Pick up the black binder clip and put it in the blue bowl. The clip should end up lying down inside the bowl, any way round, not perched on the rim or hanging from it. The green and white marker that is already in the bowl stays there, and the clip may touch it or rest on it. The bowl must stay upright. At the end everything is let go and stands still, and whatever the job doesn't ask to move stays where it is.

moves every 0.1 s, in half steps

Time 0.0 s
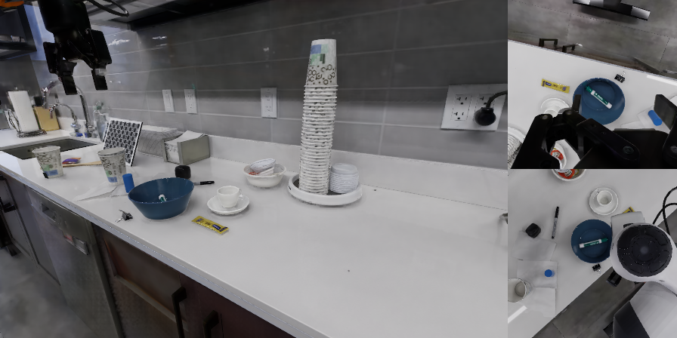C519 R415505383507600494407509537088e356439280

R488526505507508498494
R479554509514514493494
R467578514519520490489
R460592512521520491494
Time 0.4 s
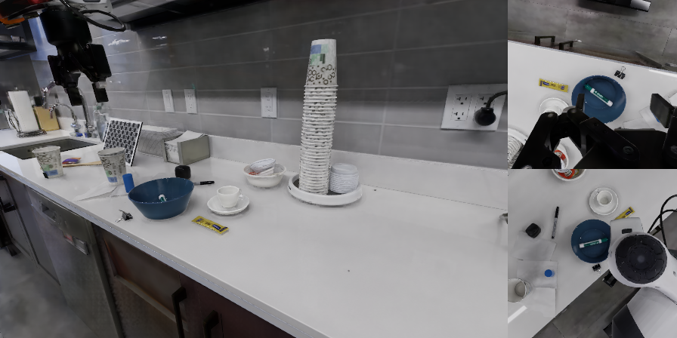C519 R414512385509600497410510542078e355440279

R456594510521520491495
R459594508521520491494
R461594509521520491494
R462594511523520491495
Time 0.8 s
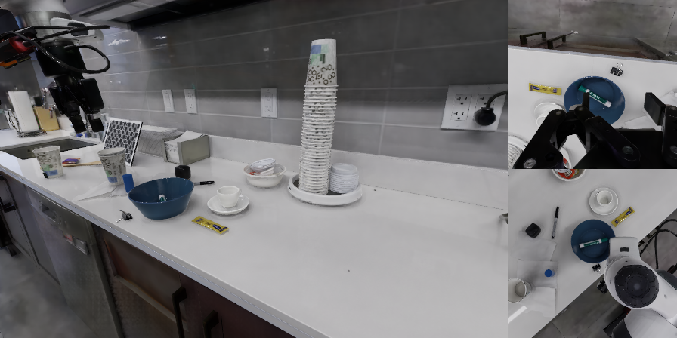C519 R409526388513599504414510550069e352442276

R466594512523520491494
R470594513523520491494
R474594512521520491495
R480594515521518491500
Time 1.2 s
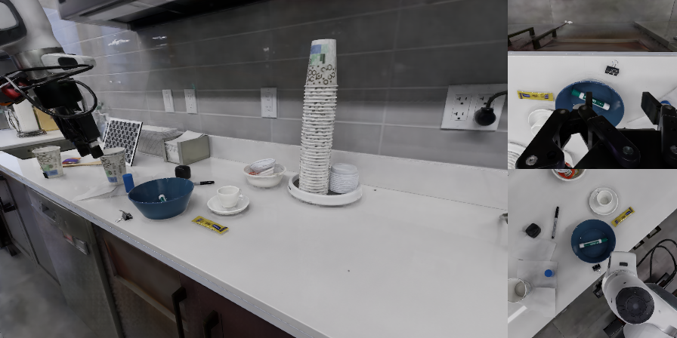C519 R405540391519598512419508558063e350442276

R483596516520518493500
R489598520520520493500
R497600522518520494500
R505594522516520494500
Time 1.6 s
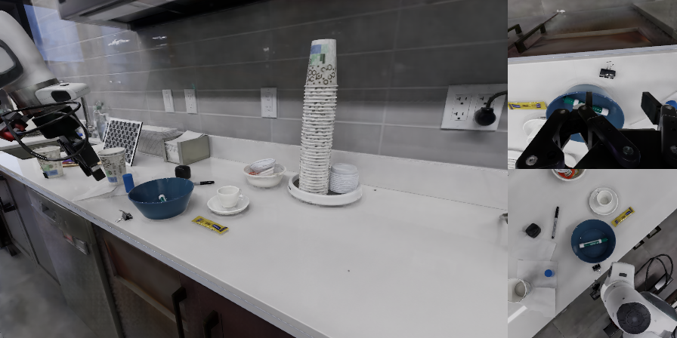C519 R403554393524595520425505566063e350441282

R509586521514518495500
R510572519512514495500
R512560518512512495500
R513548516510512494500
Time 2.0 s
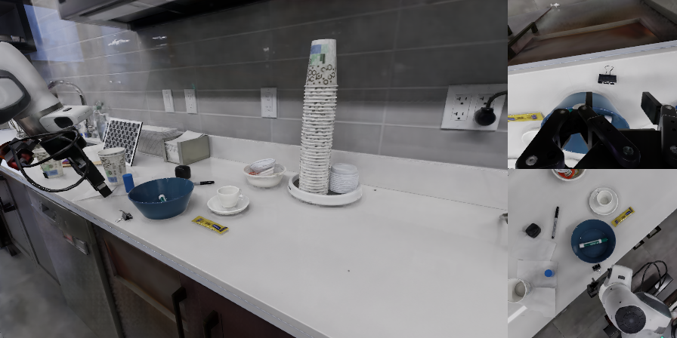C519 R404564396527593523430503571063e351438293

R511538513509510496500
R510530511507508496500
R510524509507506498500
R509522506507506498500
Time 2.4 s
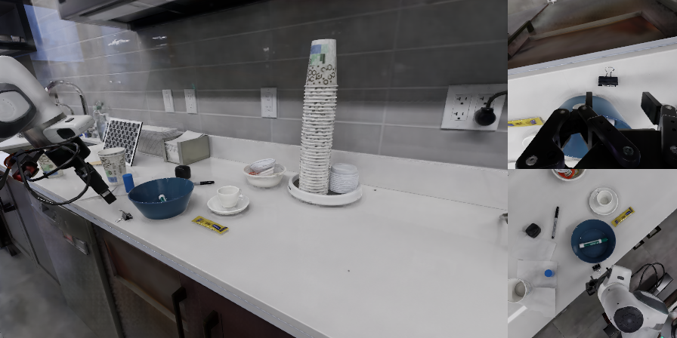C519 R405569397530592525432502574063e351437300

R509520506507506498500
R507520506507506496500
R505516503505506497500
R503512503505504497500
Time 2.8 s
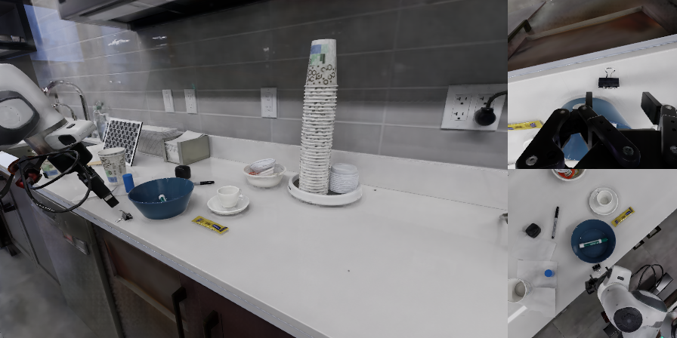C519 R406571398531591526434501575063e351437305

R504506501
R504502501
hold
hold
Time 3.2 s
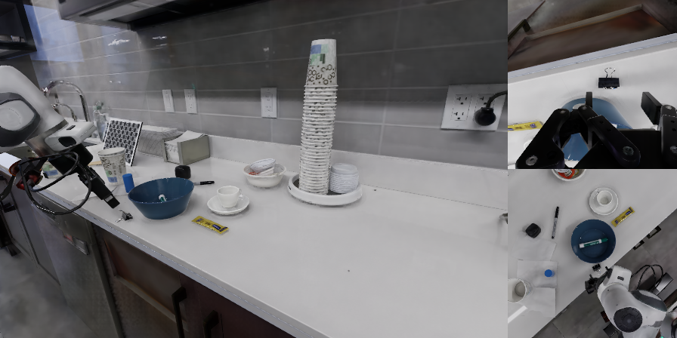C519 R406572398532591527435500576063e351437306

hold
hold
hold
hold
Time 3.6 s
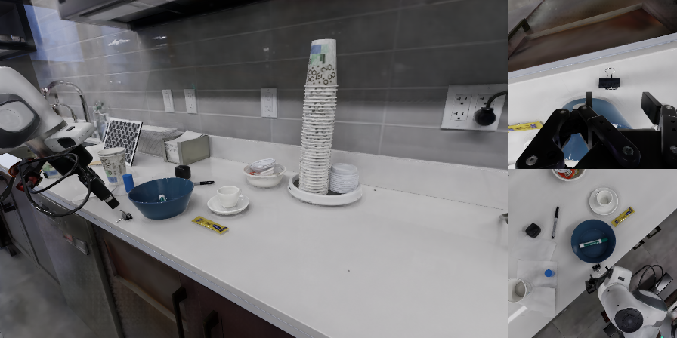C519 R406572398532591528435500576063e351438307

hold
hold
R507516504
R515532508
R518542511
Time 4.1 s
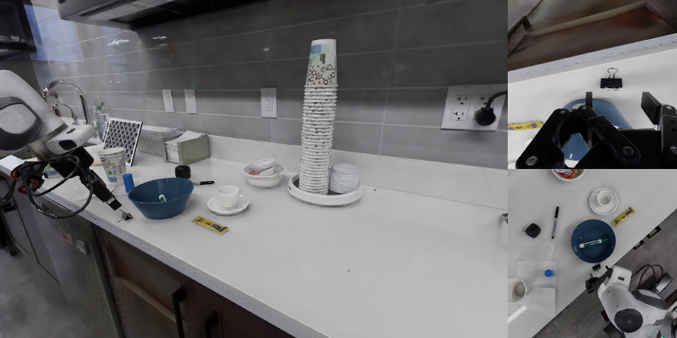C519 R407574398534590528435501576063e350438310

R515544512
R510536517
R505520522
R504514524
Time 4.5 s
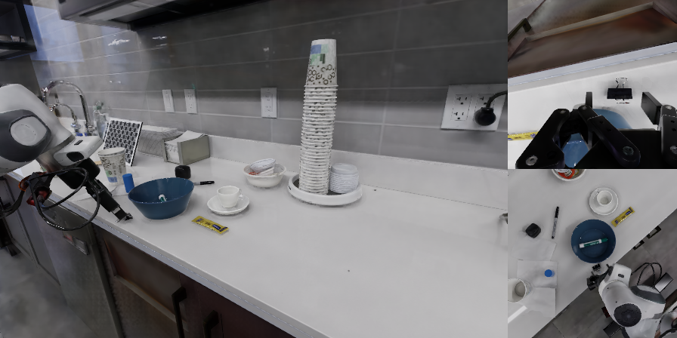C519 R409580398533590527435501576063e352439319

R504510524
R505512522
R505510522
R505508520
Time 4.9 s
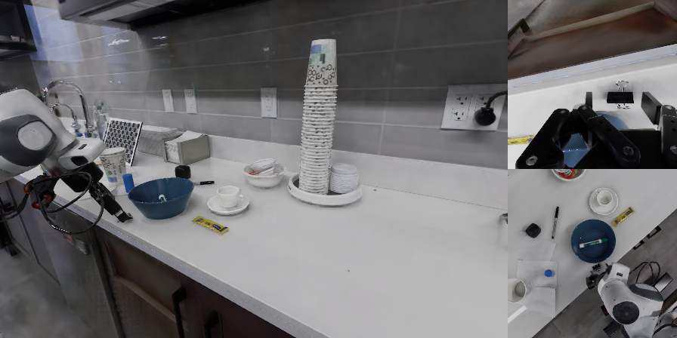C519 R410582399533591527435501576063e353440324

R505506522
R503502521
R503498519
R501494519502500500460
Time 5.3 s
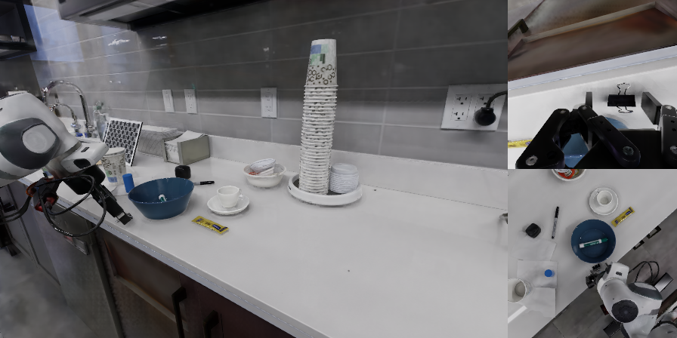C519 R410584399533591526435501576062e353441326

R501494519502500500460
R499492518502500500460
R502492517502500500460
R502492515502502500460
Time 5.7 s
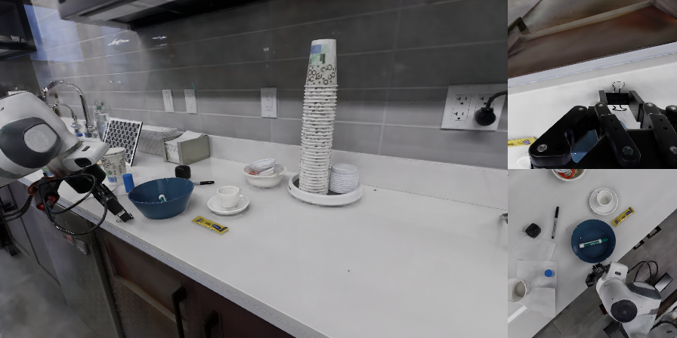C519 R410583401533590527435501576032e353441327

R502496509501502502467
R500500502500502502468
R500502500498500501468
R500502498498500501468
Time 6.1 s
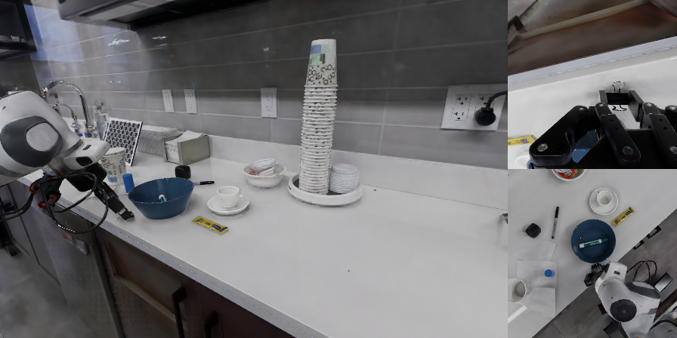C519 R410583402532590528435499576032e354440327

hold
hold
hold
hold
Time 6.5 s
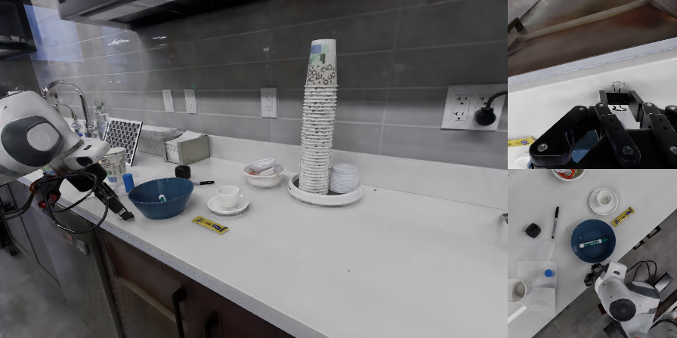C519 R410583402532591527436500576032e355440326

hold
hold
hold
hold
hold
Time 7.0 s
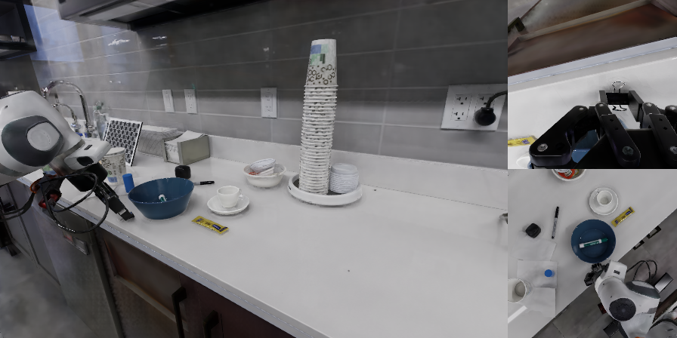C519 R411583401532591527436500576032e355440326

hold
hold
hold
R489476493
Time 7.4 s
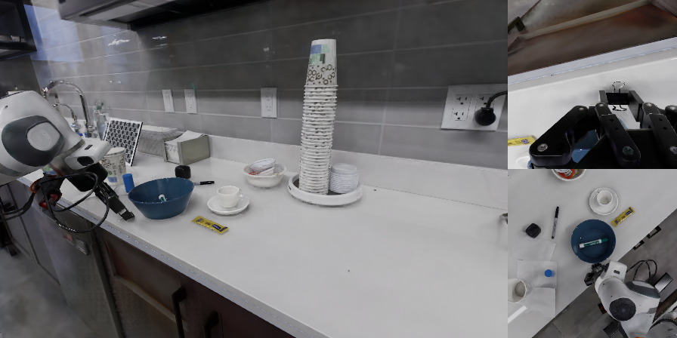C519 R411583401532591527435500576032e355440325

R483452485500502502490
R472418479493506511490e503472352
R460394469489510520490e497478316
R468372471483514527490e495486311
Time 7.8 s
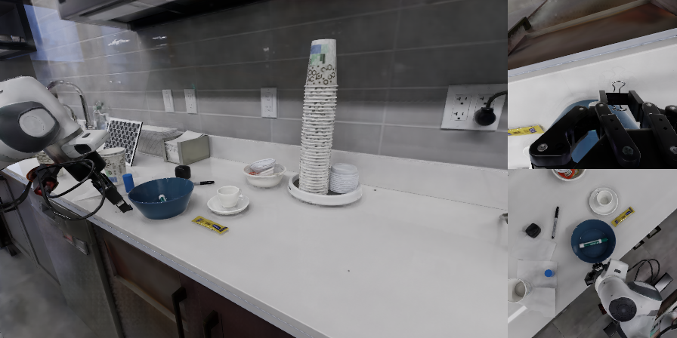C519 R411576400531592523437502577032e355438315

R475348477481518534490e491494318
R498352501482518537490e506494370
R519366523486516538490e527494424
R527400534490512531490
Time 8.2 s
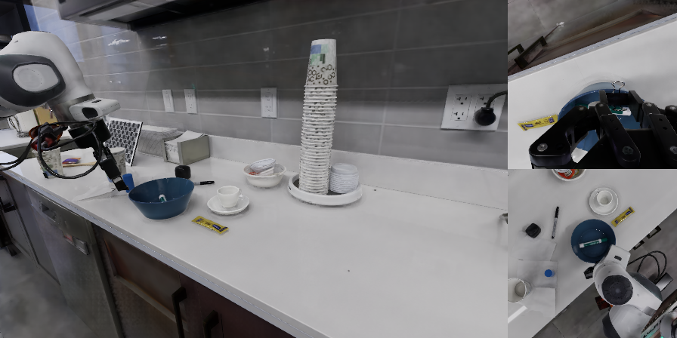C519 R414558399520597512444502583032e357436301

R542460539492510525490
R542504539490510522490
R541526541490508522490
R539530541491508520490
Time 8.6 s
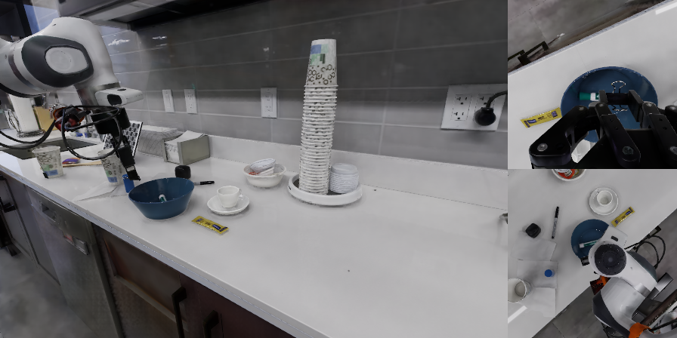C519 R421556403511599506447501585032e365435305

R536528536494508517490
R528524530494506515490
R521518524495506511490
R513514520496504509490
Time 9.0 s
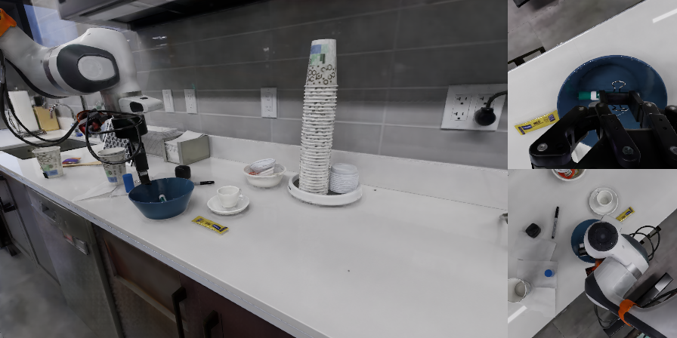C519 R426560406505600503450500587032e373436313

R512510518496504507490
R511508515496504507490
R511508513496504507490
R511506513497504505490
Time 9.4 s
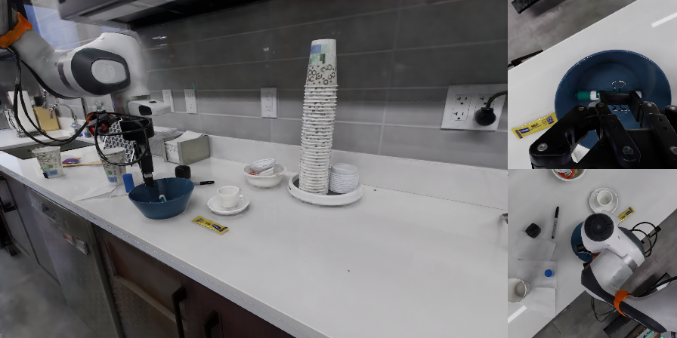C519 R428562407501600500451500587032e377436316

R508504510
R504500509
R500496506
R499494506
